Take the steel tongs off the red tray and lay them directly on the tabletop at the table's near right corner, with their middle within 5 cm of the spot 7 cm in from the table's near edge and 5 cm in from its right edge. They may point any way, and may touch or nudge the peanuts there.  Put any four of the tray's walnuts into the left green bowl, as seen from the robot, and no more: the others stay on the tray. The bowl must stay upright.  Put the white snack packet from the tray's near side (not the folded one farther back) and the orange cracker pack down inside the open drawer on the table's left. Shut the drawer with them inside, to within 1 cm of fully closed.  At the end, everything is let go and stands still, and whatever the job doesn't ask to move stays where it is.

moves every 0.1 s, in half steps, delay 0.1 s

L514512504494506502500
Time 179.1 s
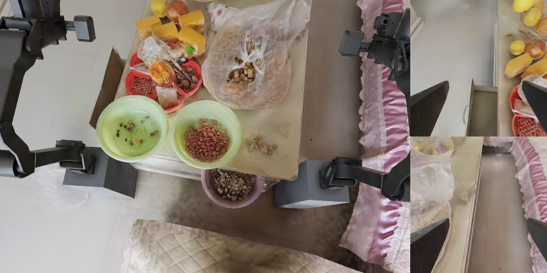C572 R617660377505562579600502492087 L407659389505562578600500493085

L555544514483522506500
L607586518466542513500
L650622508456558519500
L672642486449568523500
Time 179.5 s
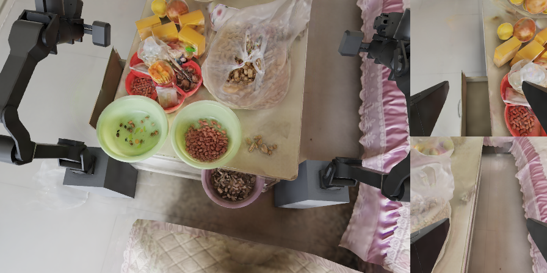C572 R617660377505562579600502492087 L421671391515574566597503474085

L674648458449572525500
L654638437454568526500
L619610434465556522500
L571566454480534515500
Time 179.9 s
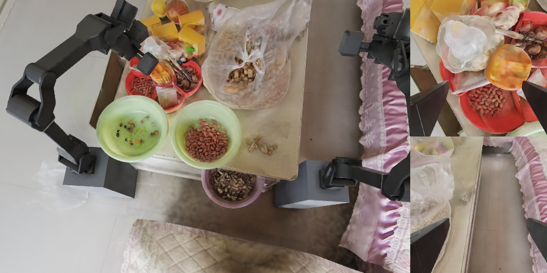C572 R617660377505562579600502492087 L453700382522594527573502432085

L527526481492514507500
L506504498
hold
hold
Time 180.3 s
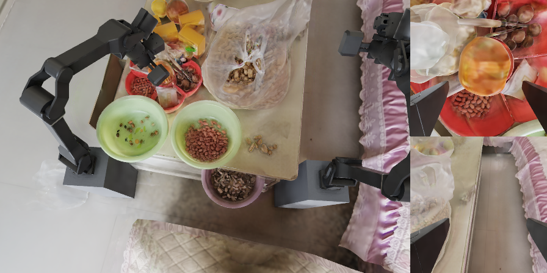C572 R617660377505562579600502492087 L459706378520596519566501425085

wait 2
L500504500
L503508501
L503508501
L503508501
L503510501
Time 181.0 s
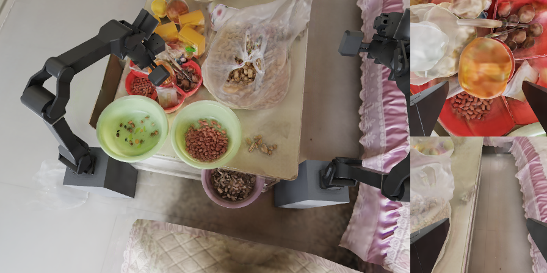C572 R617660377505562579600502492087 L460707378520596519566501425085

L503510501
L501510502
L501510502
L503510501
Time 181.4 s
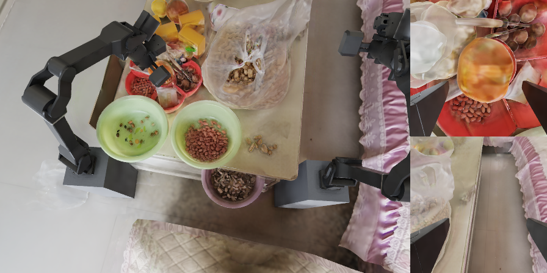C572 R617660377505562579600502492087 L460708378520596519566501425085

L503508501
L503510501
L503510501
L503510501
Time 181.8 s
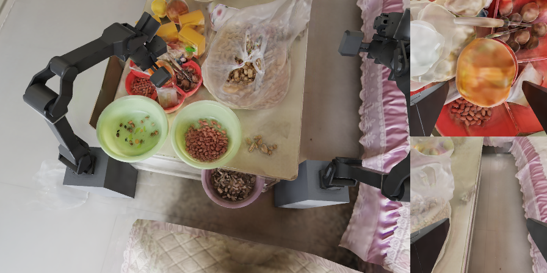C572 R617660377505562579600502492087 L461710379520596519566501424085

L503510501
L503510501
L503508501
L502510499
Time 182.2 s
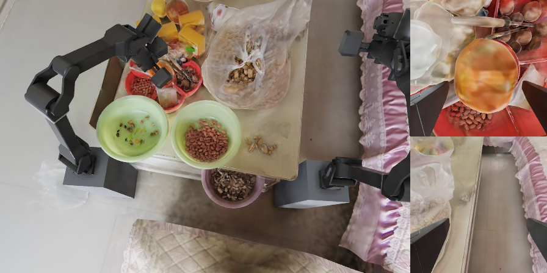C572 R617660377505562579600502492087 L461712379520596519565501424085

L503508501
L503506501
L500502500
hold
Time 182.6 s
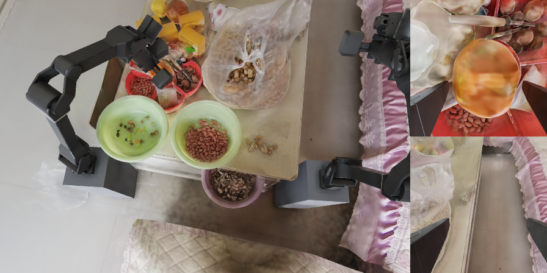C572 R617660377505562579600502492087 L461713379520596518565501424085

hold
L500500500499500498495
L500500500499500498495
L498500501500500500490
L500500500500500500490
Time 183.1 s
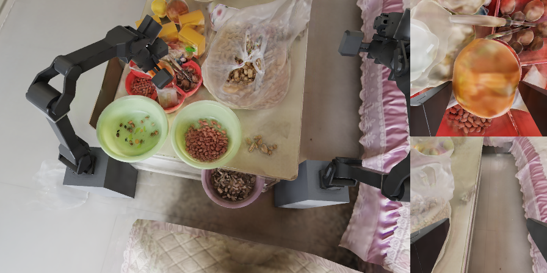C572 R617660377505562579600502492087 L461714379521596518566500424077

L500500500500500500495
L500500500500500500490
L500500500500500500490
L500500500500500500490
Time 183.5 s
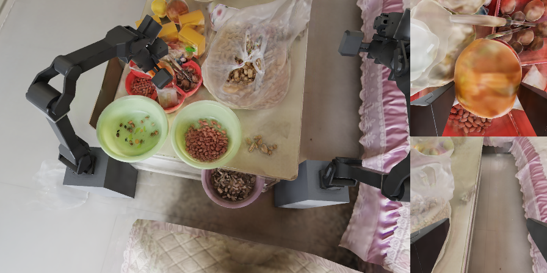C572 R617660377505562579600502492087 L461714379521596518566500424065

L500500500500500500490
L500500500500500500495
L500500500500500500490
L500500500500500500495
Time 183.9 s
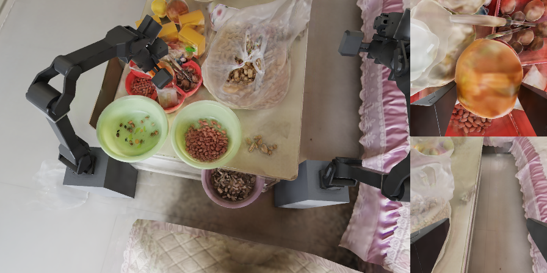C572 R617660377505562579600502492087 L461714379521596518566500424063

L500500500500500500495
L500500500500500500495
L500500500500500500505
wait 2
L499478498
L499456498
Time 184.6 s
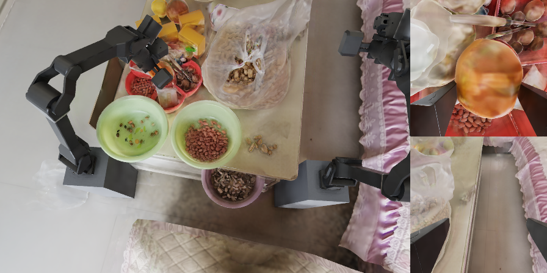C572 R617660377505562579600502492087 L461713379520596518566500424062

L499426498
L499410498
L477416499504510499500
L454428502506522500500
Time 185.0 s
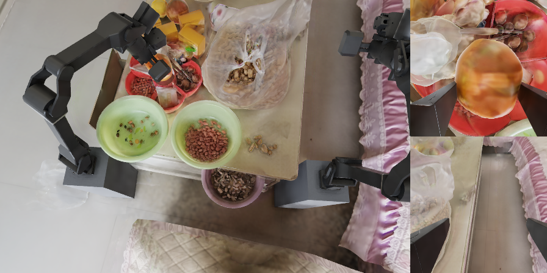C572 R617660377505562579600502492087 L461699379521596518565500424062

L430440506509530503500
L420440507511534503500
L416442508514536504500
L415442511516534503500
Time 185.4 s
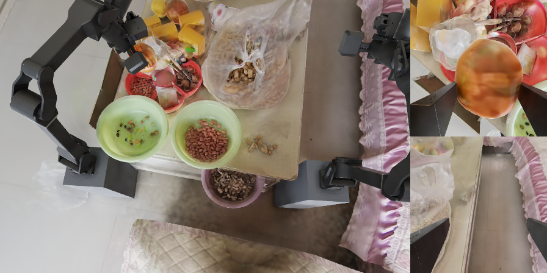C572 R617660377505562579600502492087 L447687380523595519549506413062

L415440509516532503500
L414442507516530503500
L449462504509520503500
L485486501504508501500
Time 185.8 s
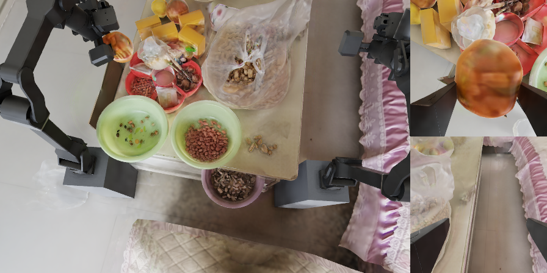C572 R617660377505562579600502492087 L430676382526594523529515406062

hold
hold
hold
hold
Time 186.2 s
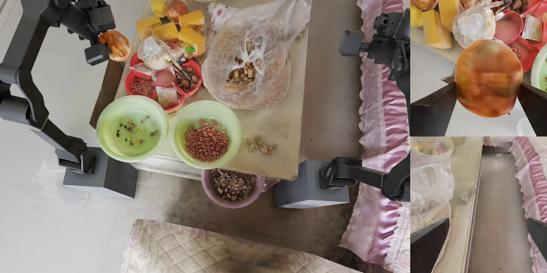C572 R617660377505562579600502492087 L430675382526594523527516405062

L498502507
L492516526498506501500
L482534548497514503500
L469552567497522503500
L460566576496526501500
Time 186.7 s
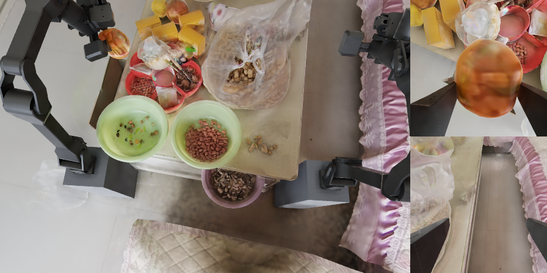C572 R617660377505562579600502492087 L427680388527594520521515403062

L449578582496528499500
L440590581497530497500
L436594574499530496500
L436594563500526494500
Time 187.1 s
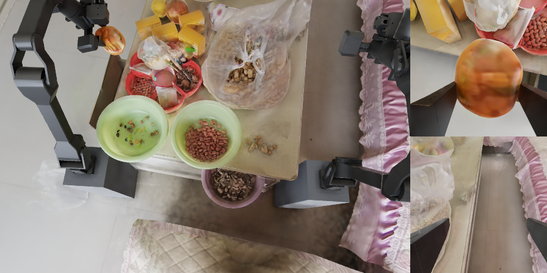C572 R617660377505562579600502492087 L416696404531594512502512401062

L442582548500522494500
L452566533501516496500
L468540519501510497500
L490516508
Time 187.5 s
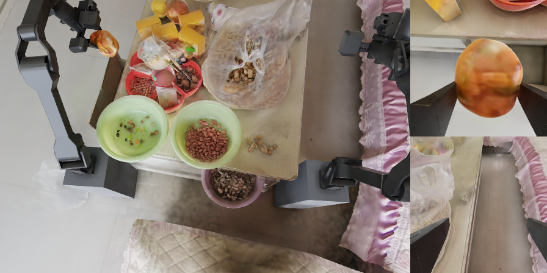C572 R617660377505562579600502492087 L406712412536593507489511401062

hold
hold
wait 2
L502518506
L509566520497502499500
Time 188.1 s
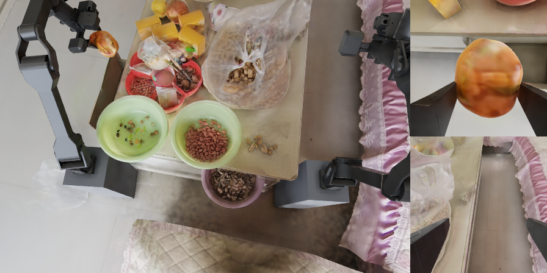C572 R617660377505562579600502492087 L405713413536593507488512401062

L518632530492504501500
L529686531488504502500
L533716519488504502500
L535724499488504502500
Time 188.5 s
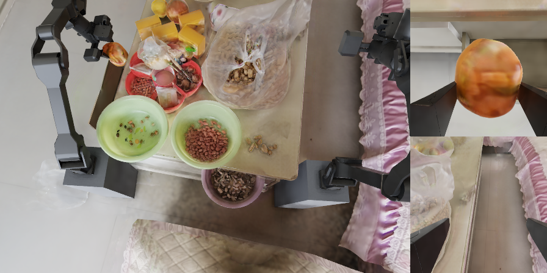C572 R617660377505562579600502492087 L409741418536593501485507401062

L534708481488504502500
L529668472490502501500
L518604477
L505542490
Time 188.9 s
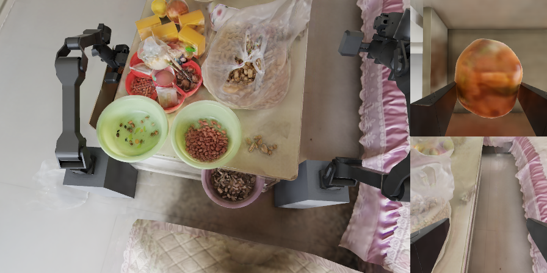C572 R617660377505562579600502492087 L416778414535593493483499401062

L500508500
hold
hold
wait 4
L499500498500502500525
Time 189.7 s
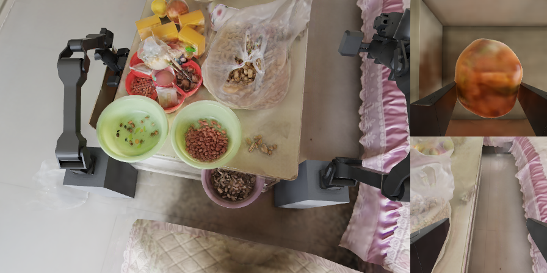C572 R617660377505562579600502492087 L416782413535593494483500401062

L498500501500502500525
L500500500500500500516
hold
hold
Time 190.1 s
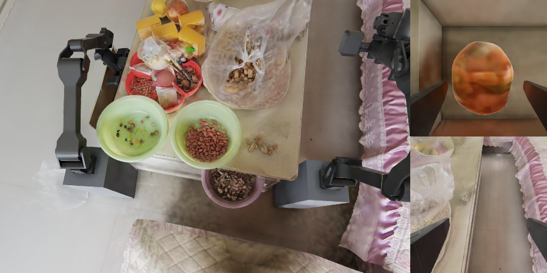C572 R617660377505562579600502492087 L416781413535593493483499401087

hold
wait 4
L496484499
L492468501
L484448501
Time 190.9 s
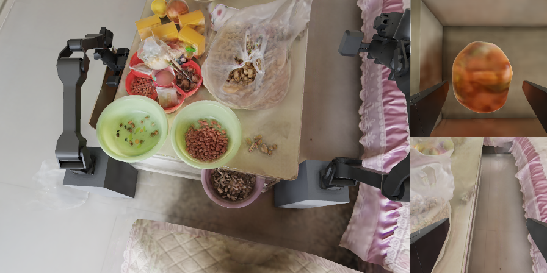C572 R617660377505562579600502492087 L416780413535593494483500401086

L480436498
L480418496
L480406496504500501500
L481402494
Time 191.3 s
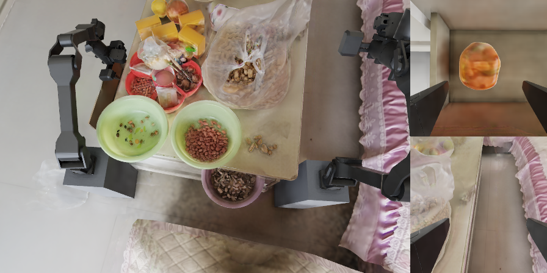C572 R617660377505562579600502492087 L412765413535593494484500401086

L482402489504498501500
L482400491506498498500
L482400489
L490440495
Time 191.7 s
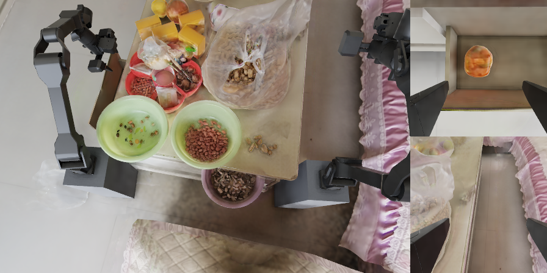C572 R617660377505562579600502492087 L408745412536593498485503401086

L497480497
hold
hold
hold
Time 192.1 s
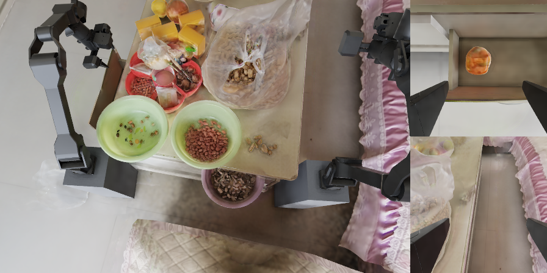C572 R617660377505562579600502492087 L407740412536593498485503401086

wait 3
L506456492504498501460
L507412483507498502460
L517392469509498508460
L523396461510498511479
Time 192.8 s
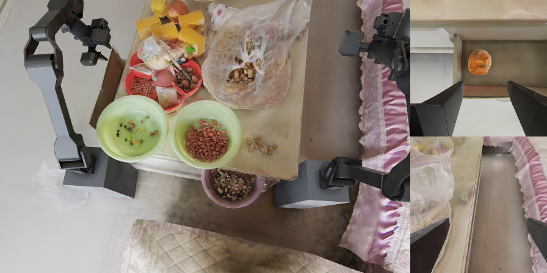C572 R617660377505562578600502492087 L408729410535594501485507401040

L532406451511498515500
L539410447512500517500
L542414442513500519500
L542416442513500519500
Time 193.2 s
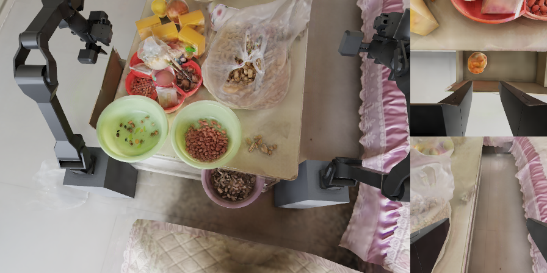C572 R617660377505562578600502492087 L415710400525597509484513402030

L542416442514500518500
L542414442516502516500
L542414442516502516500
L542416442515502514500
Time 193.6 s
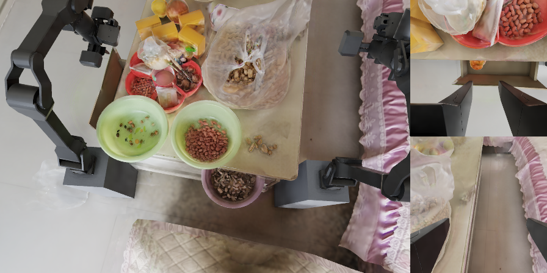C572 R617660377505562578600502492087 L424693389513597519481521404030

L524450465509500510500
L509482489
hold
hold
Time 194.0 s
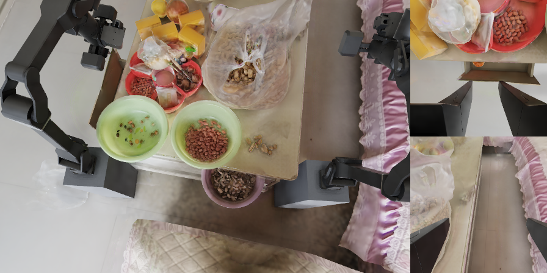C572 R617660377505562578600502492087 L428684383508597524480526405030

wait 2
L510504505500504500500
L543516515498510501500
L587536526493518504500
L625556528492526507500
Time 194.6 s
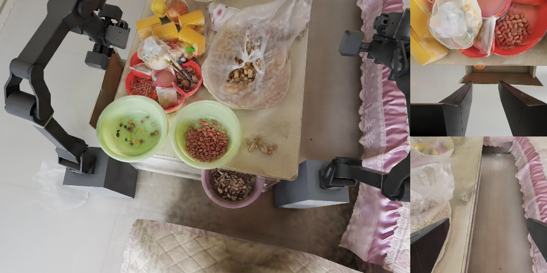C572 R617660377505562578600502492087 L434686385508597523475524406030

L652574520490530508500
L666588505490534509500
L666596486491532511500
L646592471493528511500
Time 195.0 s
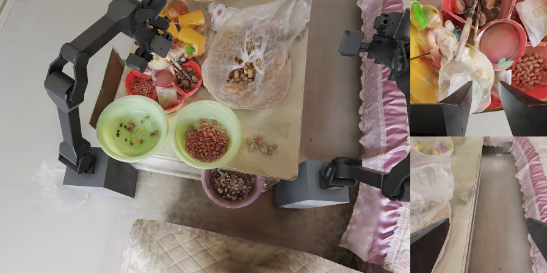C572 R617660377505562578600502492087 L464702387506599515454516413030

L617576466494522508500
L572550474497514505500
L527522491499506503500
L504504499
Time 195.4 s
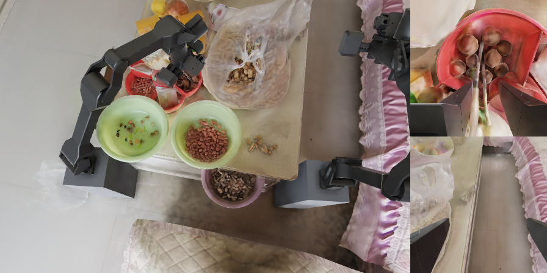C572 R617660377505562578600502492087 L484716381503599511442510419030

hold
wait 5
L500504500
L501506502
L501510502
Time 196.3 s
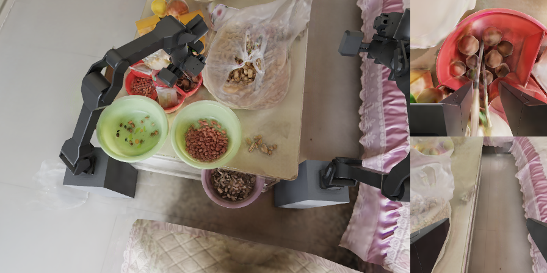C572 R617660377505562578600502492087 L484716382502599511442510419030

L501510502
L499512503500498500500
L499512503
L501510502
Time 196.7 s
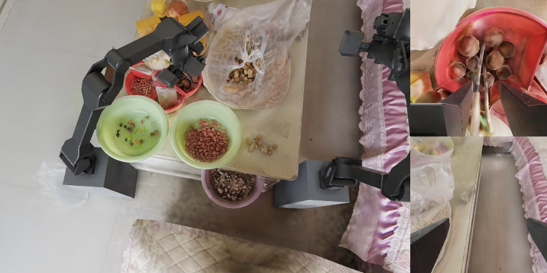C572 R617660377505562578600502492087 L484718382503599511442510419030

L501510502
L501510502
L499512503500498500500
L499510503
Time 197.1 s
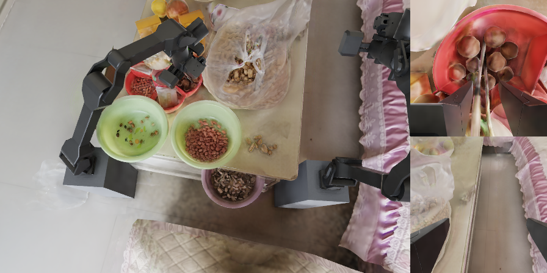C572 R617660377505562578600502492087 L484720382503599511442510419030

L501510502
L499510504
L499512503
L501510502502498499500
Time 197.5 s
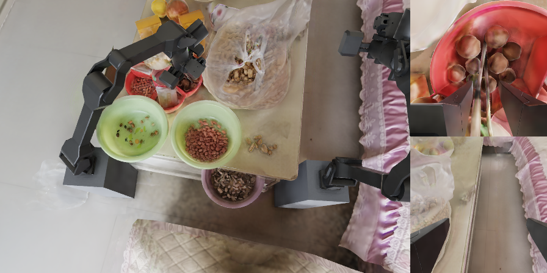C572 R617660377505562578600502492087 L484722383503599511443510419030

L501510502
L501510502
L501510502
L499510503
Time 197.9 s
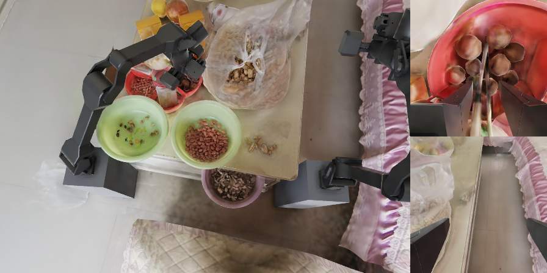C572 R617660377505562578600502492087 L484723383503599512443511418030

L498506501
L500502500
hold
hold
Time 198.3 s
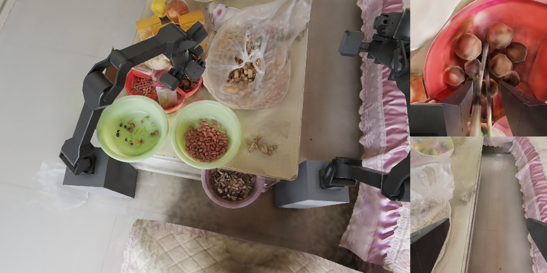C572 R617660377505562578600502492087 L484724383503599512443511418030

hold
hold
L500500500500498500495
L500500500500498500495
L500500500500500500492
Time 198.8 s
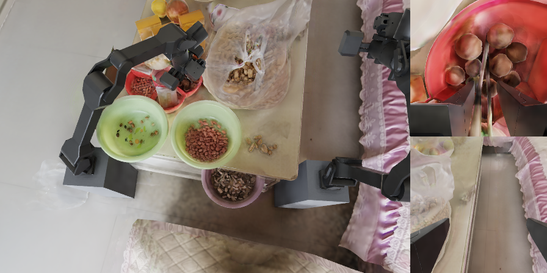C572 R617660377505562578600502492087 L484724383503599512444511418024

L500500500500500500492
L500500500500500500495
L500500500500500500494
L500500500500500500495
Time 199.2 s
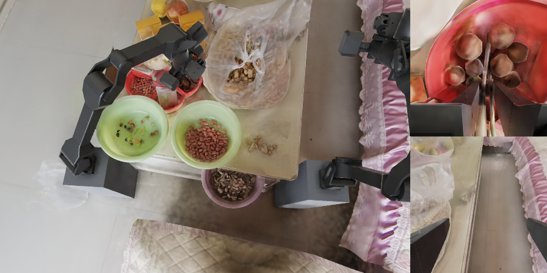C572 R617660377505562578600502492087 L484724383503599512444511418015

L500500500500500500495
L498500501500500500494
L500500500500500500495
L500500500500500500495
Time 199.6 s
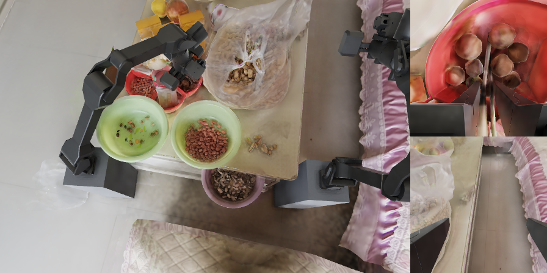C572 R617660377505562578600502492087 L484724383503599512444511418014

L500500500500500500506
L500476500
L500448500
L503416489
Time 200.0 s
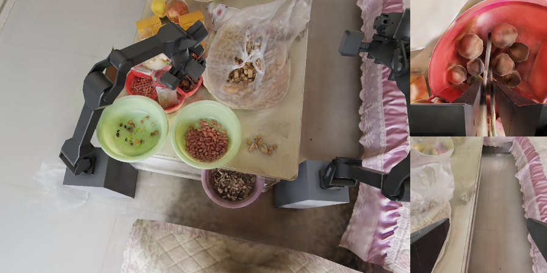C572 R617660377505562578600502492087 L484722383503599512444511418013

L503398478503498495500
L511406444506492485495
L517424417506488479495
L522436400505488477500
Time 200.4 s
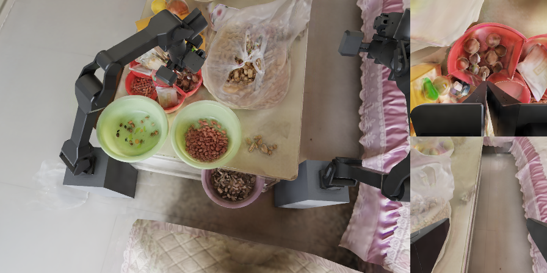C572 R617660377505562578600502492087 L485703376508599515447516417000

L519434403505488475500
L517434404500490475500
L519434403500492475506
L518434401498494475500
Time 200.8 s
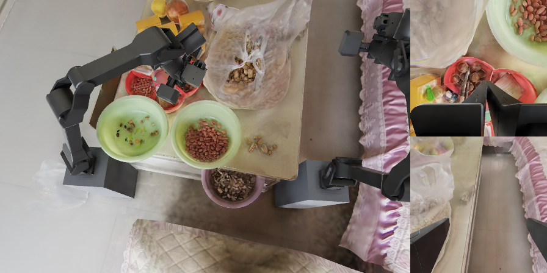C572 R617660377505562578600502492087 L489690356523596518457526414000

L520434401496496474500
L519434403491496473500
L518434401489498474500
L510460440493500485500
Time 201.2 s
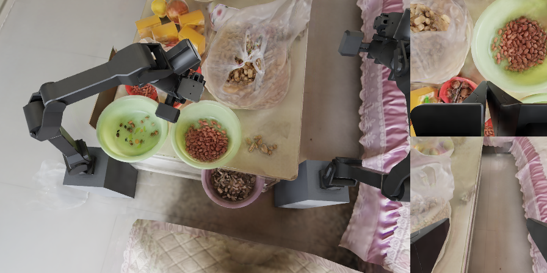C572 R617660377505562578600502492087 L493677337539591516465530411000

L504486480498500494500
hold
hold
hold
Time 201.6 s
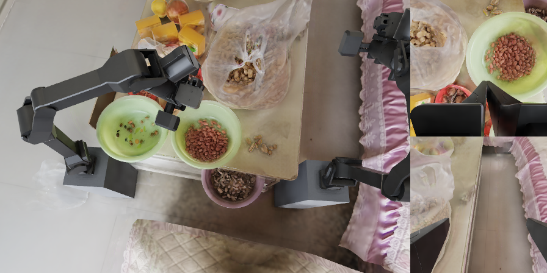C572 R617660377505562578600502492087 L494673332543589514467530411000

hold
L500500500500500500527
L500500500500500500527
L500500500500500500519
hold
